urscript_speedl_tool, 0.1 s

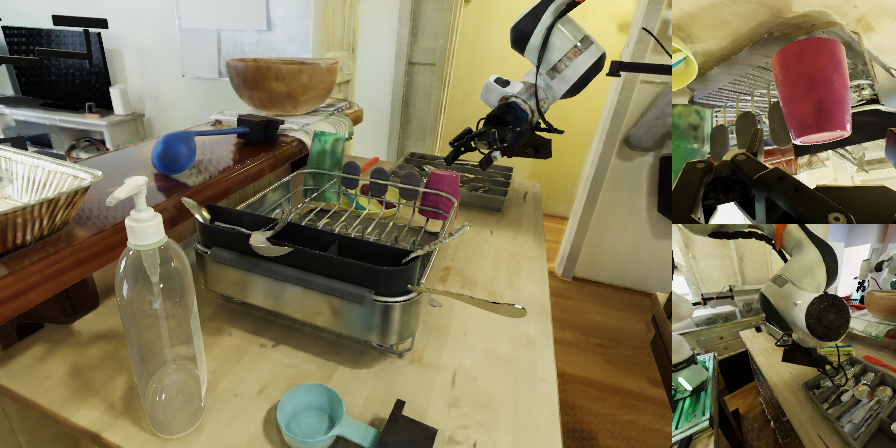R 255 241 764, -69 52 -50, 48 -20 -86, 84. Camera 389, 1 44 90, 100 -3 0

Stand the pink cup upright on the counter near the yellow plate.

speedl(in_tool([0.005, 0.008, 0.002, -0.04, 0.00, -0.06]), a=5)
rq_move(1)
